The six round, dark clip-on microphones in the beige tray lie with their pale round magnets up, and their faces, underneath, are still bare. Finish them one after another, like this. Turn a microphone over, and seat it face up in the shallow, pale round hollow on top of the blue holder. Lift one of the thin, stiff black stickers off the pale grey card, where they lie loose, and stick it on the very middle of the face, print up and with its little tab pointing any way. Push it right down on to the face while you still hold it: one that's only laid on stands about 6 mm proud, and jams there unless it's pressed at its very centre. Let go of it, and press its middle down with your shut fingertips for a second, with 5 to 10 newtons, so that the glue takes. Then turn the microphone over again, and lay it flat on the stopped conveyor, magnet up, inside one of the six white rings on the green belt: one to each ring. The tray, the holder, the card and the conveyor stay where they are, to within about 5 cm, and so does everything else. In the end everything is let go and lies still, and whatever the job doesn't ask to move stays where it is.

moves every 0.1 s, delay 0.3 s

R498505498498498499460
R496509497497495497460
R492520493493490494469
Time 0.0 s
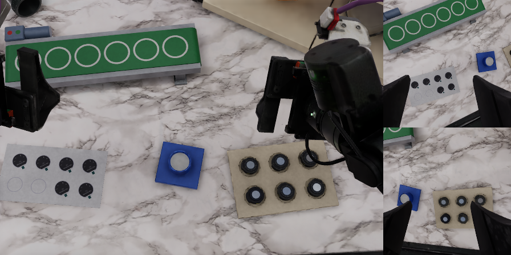C569 R535670326483572567598520504086 L444653326534563570594485468086

R489529490490485491500
R486537487488481489500
R483540484487478488500
R481540482487476487500
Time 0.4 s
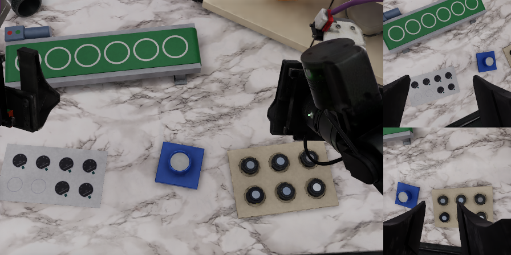C569 R534673325482575564598518506045 L444653326534563570594485468086

R481541482486476487500
R484538484487477488500
R486532487489479490500
R488522491492482492500
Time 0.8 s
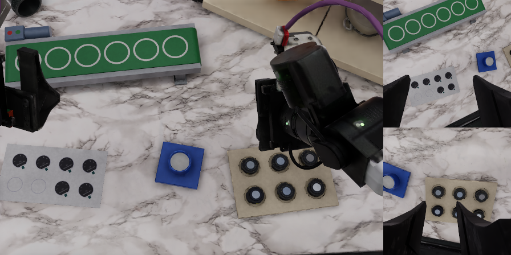C569 R531685321481585549597509522044 L444653326534563570594485468086

R489510495496487496500
R489506498497489497500
R490503500498490498500
R490504501498491498500
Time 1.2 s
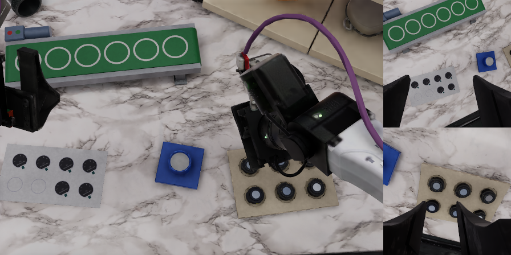C569 R529697317484593534593502537044 L444653326534563570594485468086

R490504500498491498500
R490502500499492498500
R490501501500494499500
R491501502501495500500
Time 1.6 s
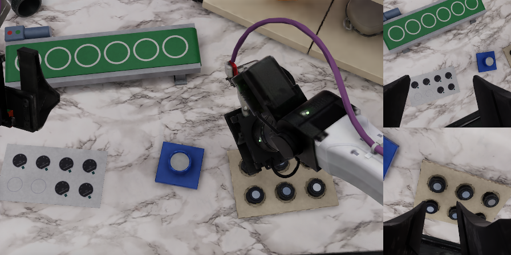C569 R528700316485594530590501543044 L444653326534563570594485468086

R492502502501496500500
R492500503502497501500
R492500503502497501500
R492499503502497501500
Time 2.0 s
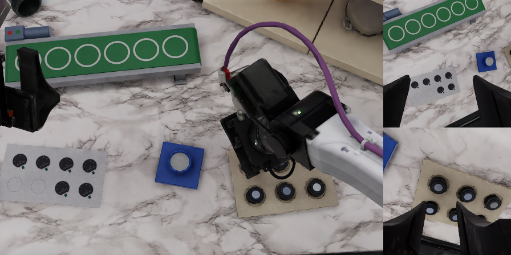C569 R527703315486595527588500547044 L444653326534563570594485468086

R492499502502497501500
R492499502501497501500
R492499502501497501500
R493499502
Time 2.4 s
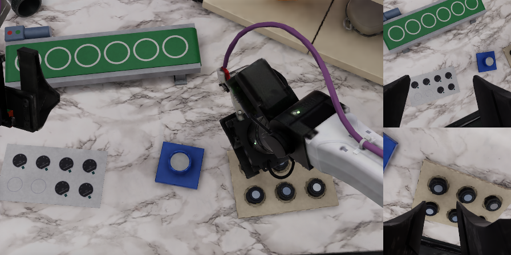C569 R527703315486595527588500547044 L444653326534563570594485468086

R495498503
R496496504
R497496504
R498496503
R499497502
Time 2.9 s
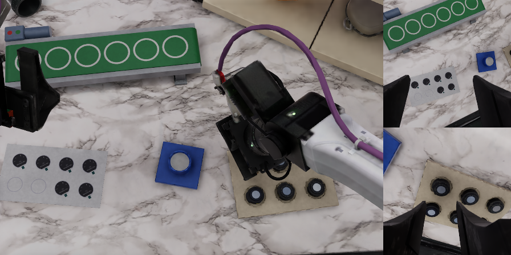C569 R526704315485595526587500549044 L444653326534563570594485468086

hold
hold
hold
R499503503
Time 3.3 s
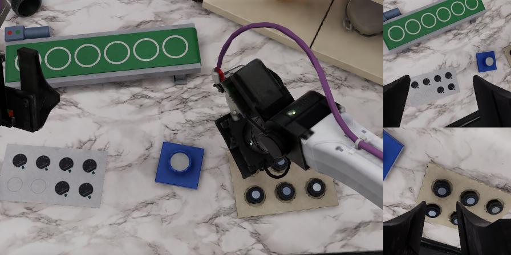C569 R525703316484595527587500550044 L444653326534563570594485468086

R497507505
R497512505
R497516505
R499516503
R500513501
R502514499
R503515497
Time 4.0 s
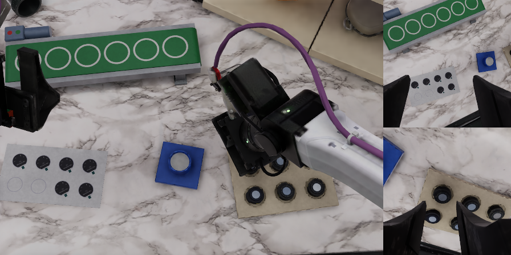C569 R524706317484595528587500550044 L444653326534563570594485468086

R505518495
R506519493
R507520492498501498500
R507516492498501498500
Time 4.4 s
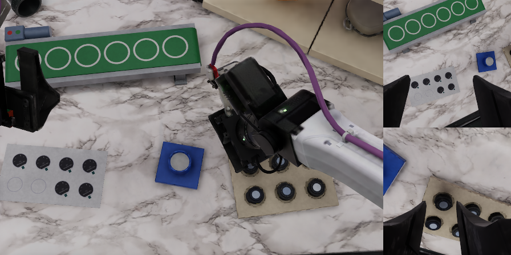C569 R523707319482594530587501550044 L444653326534563570594485468086

R507514493
R506512493498501498500
R506511493497501498500
R507511492497501498500
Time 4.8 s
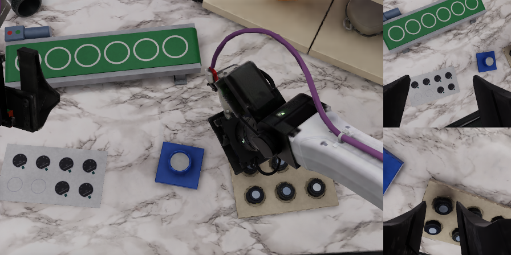C569 R523709319482594530587501550044 L444653326534563570594485468086

R507511491497501497500
R507510492497501498500
R505507495
R503503498
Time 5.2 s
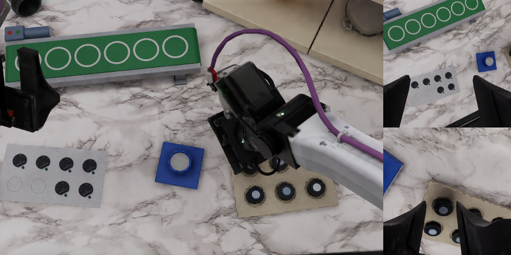C569 R523710319482594530587501550044 L444653326534563570594485468086

hold
hold
hold
R501499501500500500474 L503502499501501499470
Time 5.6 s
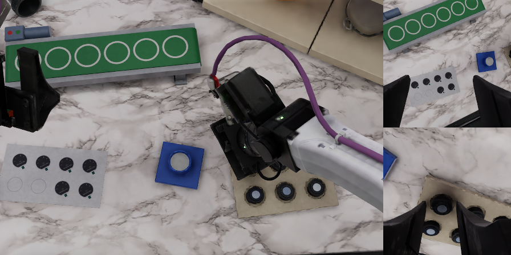C569 R524712317484595527587500550044 L444653326534563570594485468086

R501499501500500500474 L505503498502503499470
R500499501500500500481 L509505497503505498478
R500499501500500500489 L513501497506507497500
R500494502500500500489 L521499496509510495500
R499489503500500500489 L527500495511513493500
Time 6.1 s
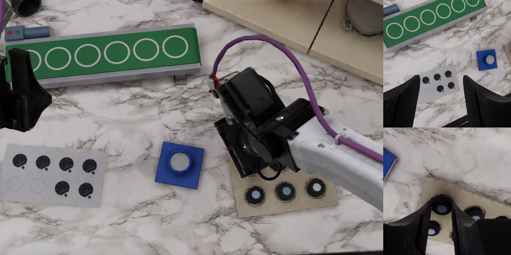C569 R524712317484595527587500550029 L444656325534564569594484469057

R498482502499501504490 L531502494513516491500
R497474502498501508490 L533502494514517490500
R496470503496503515490 L534501495515518490500
R495465504495504522490 L536498496516518490500
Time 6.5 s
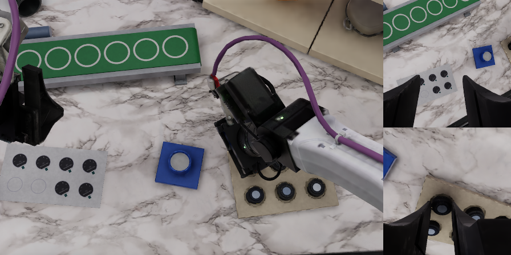C569 R524712317484595527587500550029 L449660323540562568591482462056

R492463504495504526490 L537497496516519490500
R489464501494504529490 L536497496516518490500
R486468497493503530490 L536497496516518489500
R485472495492503530490 L536496495517518489500
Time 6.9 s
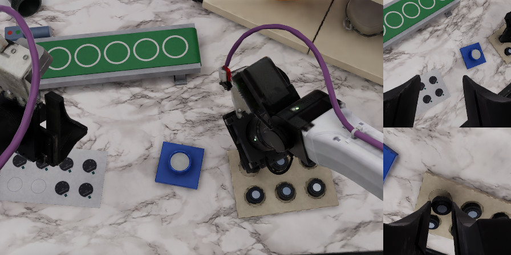C569 R526708318476594523588512546029 L457666319554554565583480448056

R484474493492503531490 L536495495517518489500
R483473494492503531490 L537494495517518488500
R482471495493503532490 L536493495517518488500
R481469497494502532490 L536494495516518488500
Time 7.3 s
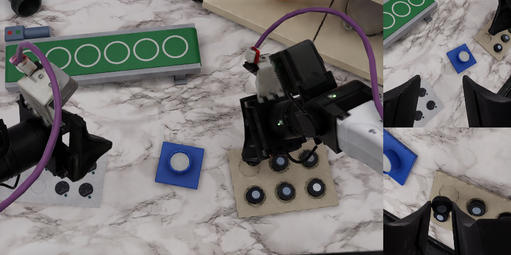C569 R525702319455587518585536538029 L466672317567544560573479434056

R480468497495502533490 L536495495515518488500
R480468497495502533490 L537495495515518488500
R480467497495503533490 L537494494515518488500
R480466498495503533490 L537493494515518487500
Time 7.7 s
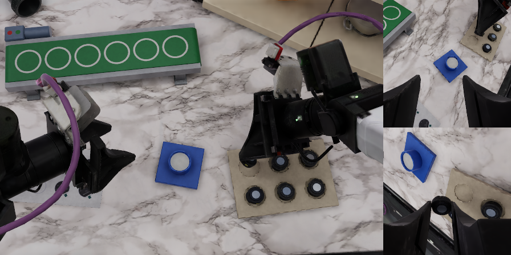C569 R523699317436576514576559528029 L475676314578533553560482422056

R480465499496503533490 L537492494515518487500
R481464500496502533490 L536491494515518487500
R482465501497502532490 L535489494515517487500
R484466502498502530490 L531486495515515487500
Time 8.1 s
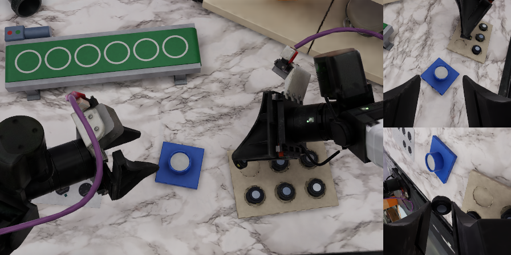C569 R519697316420558512560579516029 L485681312588524542546485412056

R486470501499501526490 L526484495513513488500
R488474501498500524490 L521483496512511489500
R489476501499500522490 L518483496510510491500
R490477501499500520490 L516485497508509492500
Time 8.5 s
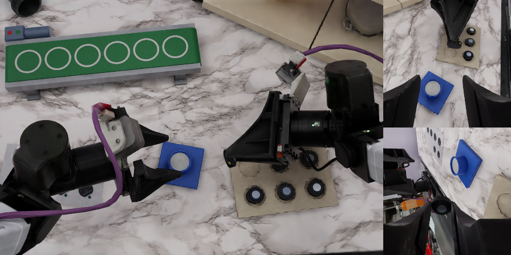C569 R516692315409540514541591508029 L493684311594516531533489406056

R492478500500499517490 L514486498507508493500
R492477500501500518490 L514485500506507494500
R491478498501500518490 L514484501506506494500
R490480496500500520490 L515483502506506494500
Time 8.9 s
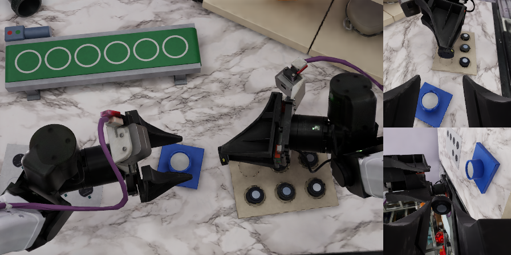C569 R513690315404524517524597501029 L498684311597509524525494403056

R491480495501499515490 L512484502505505494500
R492479496504498511490 L509486503504504495500
R495479496506498507490 L507485502504504496500
R496483497506498505490 L506485502503503496500
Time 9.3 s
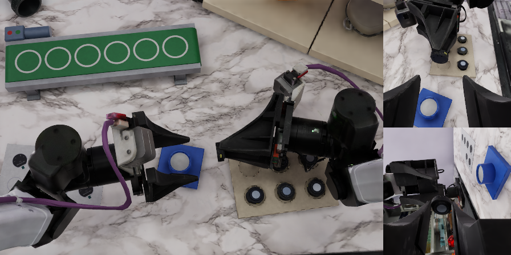C569 R511689316402510520509599494029 L501684310598506520520497402056

R496489497504498503490 L506486503503503496500
R496493496503498502490 L505487503503502496500
R497495497502498501490 L505489503502502497500
R498497498 L503494501
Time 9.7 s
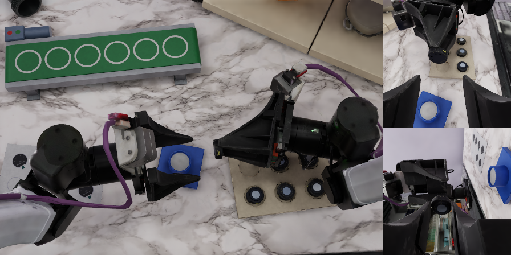C569 R511685316402503520502600495029 L501684310598504519519498402056

R499498499 L501498500
hold
hold
hold
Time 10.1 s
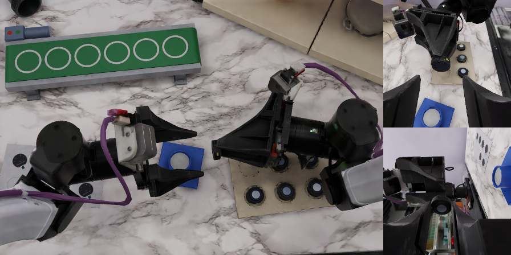C569 R510684315402501519501600497029 L503681311599501517517500401056

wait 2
L504503503
L507503505
L507503506
L508500505
L508499505
L510498505
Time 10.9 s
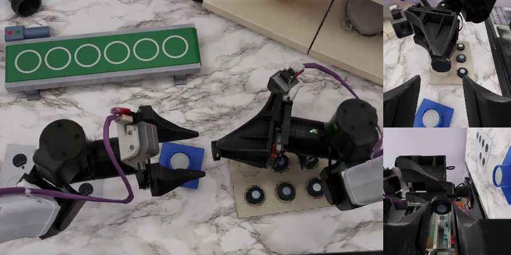C569 R510684315402501518501600497029 L504682311599501516516498401056

L509499505
L509499505501497500500
L508499504501497500500
L507498504501497500500
